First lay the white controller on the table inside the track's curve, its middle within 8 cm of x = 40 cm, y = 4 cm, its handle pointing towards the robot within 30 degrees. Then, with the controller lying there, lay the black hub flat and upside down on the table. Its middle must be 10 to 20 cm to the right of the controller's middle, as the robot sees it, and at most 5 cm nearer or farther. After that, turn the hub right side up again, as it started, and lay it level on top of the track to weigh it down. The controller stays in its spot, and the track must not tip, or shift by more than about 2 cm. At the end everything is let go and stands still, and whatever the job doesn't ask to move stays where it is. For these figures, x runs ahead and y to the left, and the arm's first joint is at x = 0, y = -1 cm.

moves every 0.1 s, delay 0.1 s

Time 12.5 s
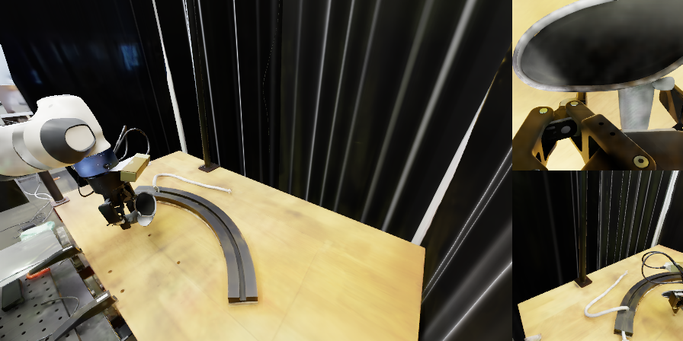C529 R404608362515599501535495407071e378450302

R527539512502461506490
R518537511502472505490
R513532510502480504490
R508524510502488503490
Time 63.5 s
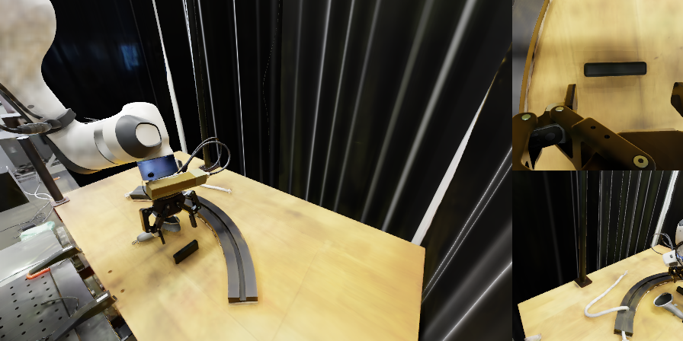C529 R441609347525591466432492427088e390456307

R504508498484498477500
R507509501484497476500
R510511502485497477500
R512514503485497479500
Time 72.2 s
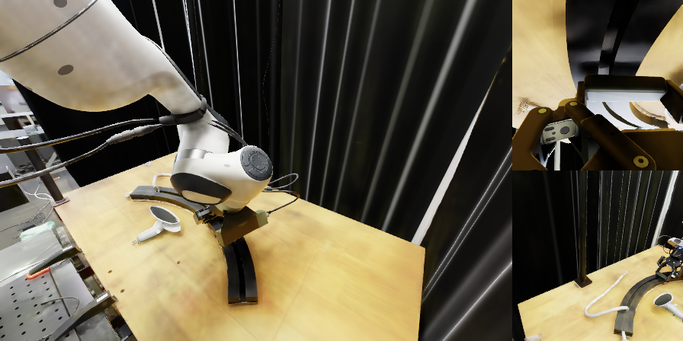C529 R458611371458578547422496437072e425477282

R510506508505500498490
R510507507504501498490
R510507507504501497490
R510506506504501497490
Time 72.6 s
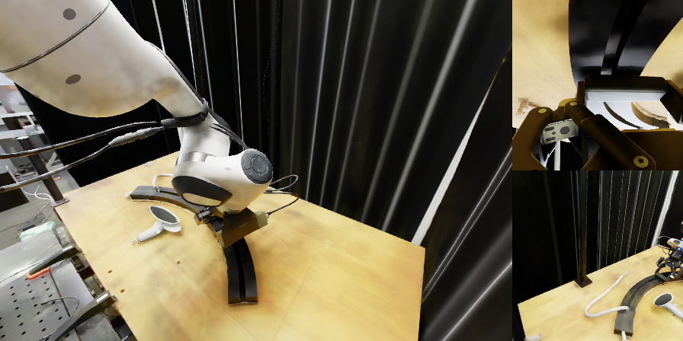C529 R459612372458577548422496438072e426478282

R510505506504500497490
R509504506504500498490
R509503506503500498490
R510503506503500498490
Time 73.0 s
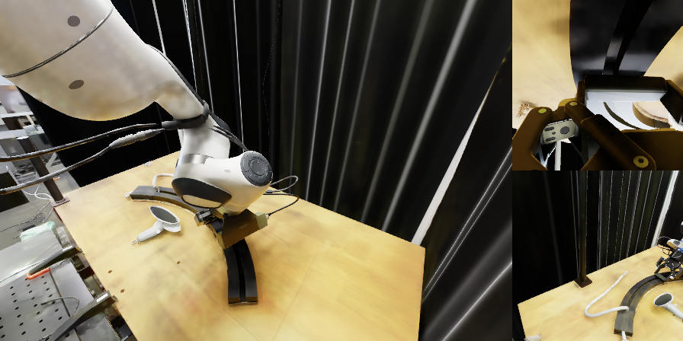C529 R459613372458577548422496438072e427479282

R510502505503500498490
R508502505503500498490
R505503503
R503503502
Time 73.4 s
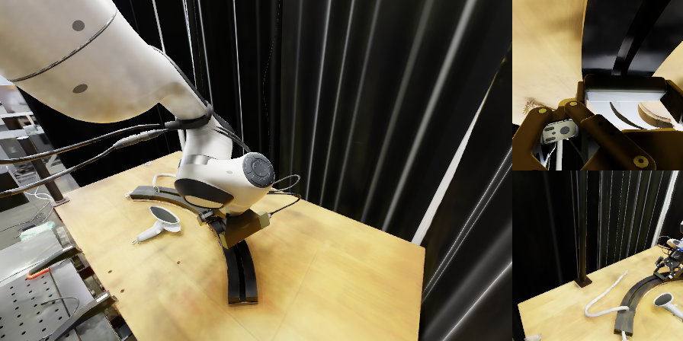C529 R461613373459576550422499437072e427479282

R501502500
hold
hold
hold
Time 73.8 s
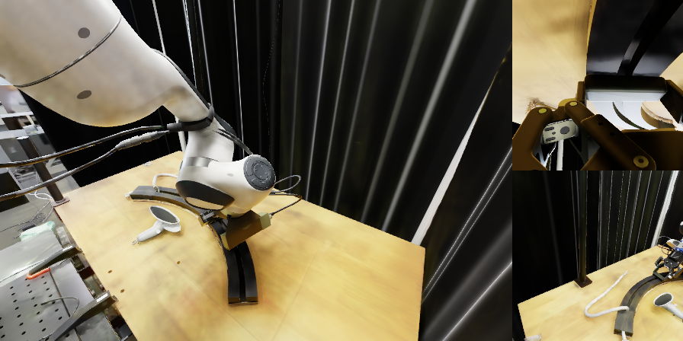C529 R461614374459576551422500437072e428480282

R499500499499500500517
R499500499499500500516
R499500499499500500517
R499499499499500500510
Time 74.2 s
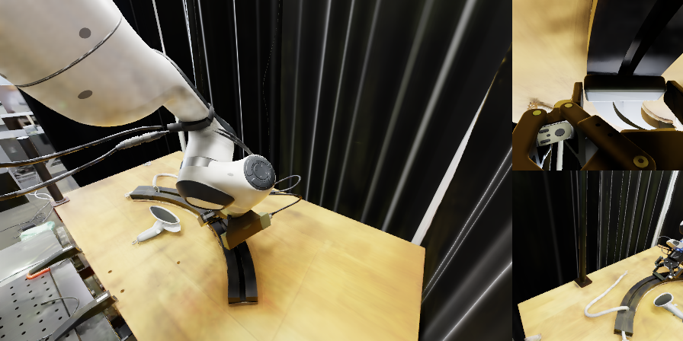C529 R461614374459576550422500437086e428480282

hold
R500498499
R500498498
R500498498
R500498499
hold
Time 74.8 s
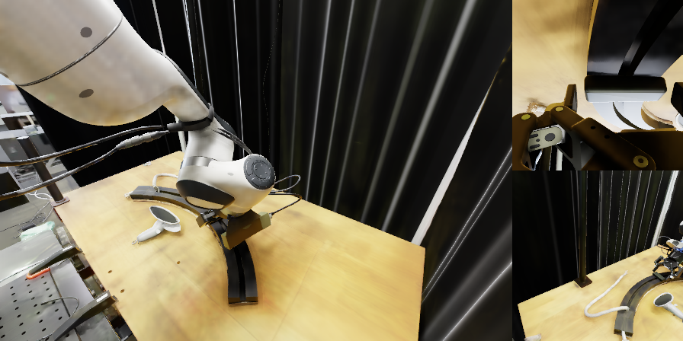C529 R461614374460576550422500437088e428480282

hold
R498500499
R499494497
R501489495
R505473490
R507459484
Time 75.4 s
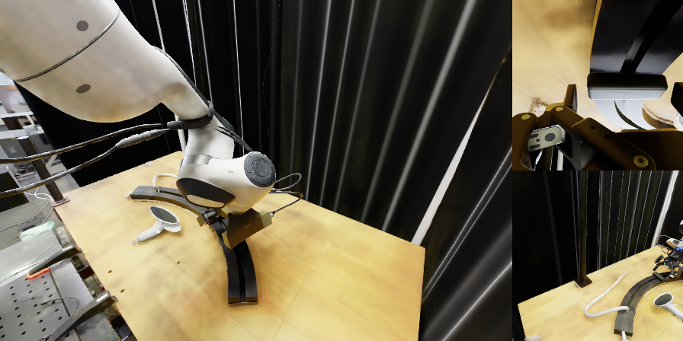C529 R463612373461577550422501438088e426478282

R509448479
R509442477
R506451481
R501462485
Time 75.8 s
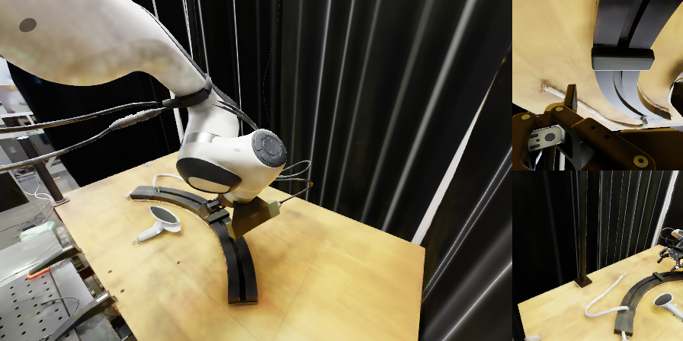C529 R468598368461577550422501438088e421471281

R497478491
R493489496
R492496498
R492498498501500503500
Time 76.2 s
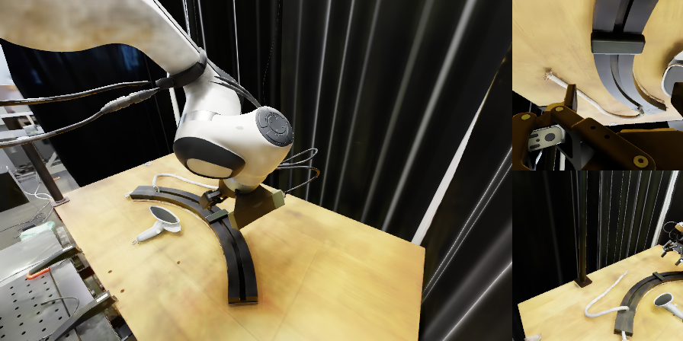C529 R469592366461578549422501438088e417467280

R494498498
R495498498
R496498499
R497498499
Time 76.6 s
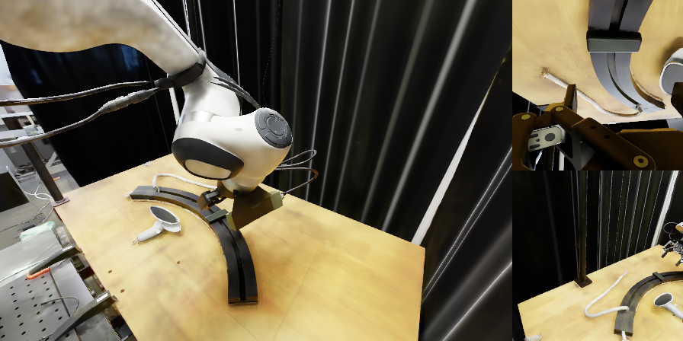C529 R467592366460577550422500438088e417467279

hold
hold
hold
hold
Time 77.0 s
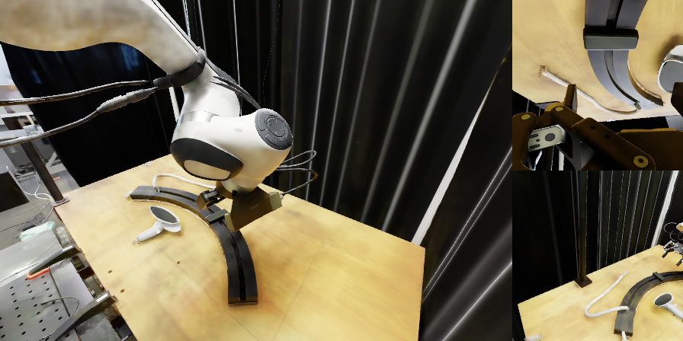C529 R467592366460576550422499438088e417467279

hold
hold
hold
hold
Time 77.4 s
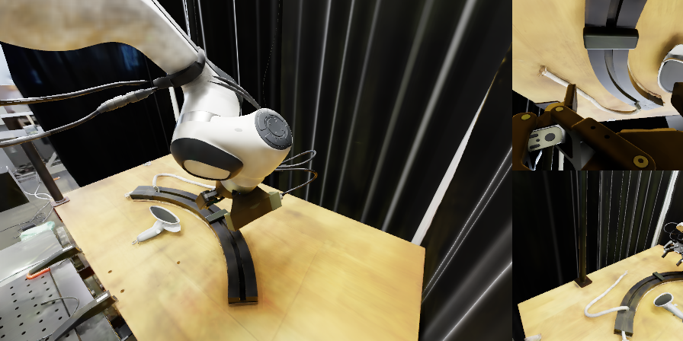C529 R467592366459576550422499438088e417467279

hold
hold
hold
hold
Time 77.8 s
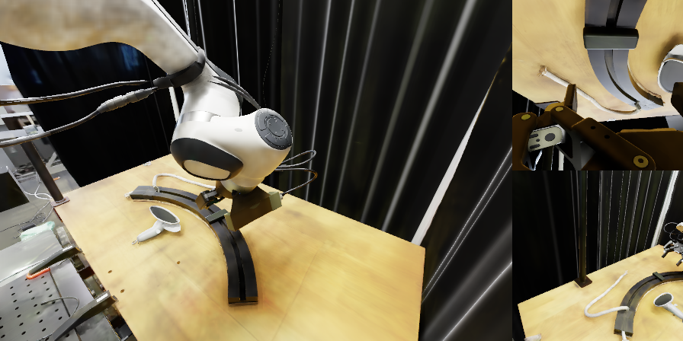C529 R467592366459576550422499438088e417467279

hold
hold
hold
hold
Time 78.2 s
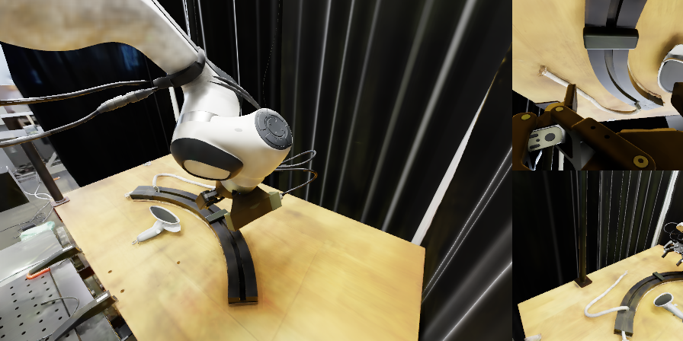C529 R467592366459576550422499438088e417467279

done
